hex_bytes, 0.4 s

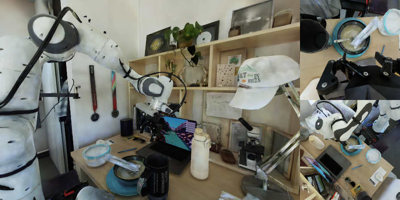R -24 286 637, -34 94 -4, -65 -20 74, 88. Camera 500, 0 12 99, 100 1 0

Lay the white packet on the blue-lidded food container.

94790A99D75984AA57013
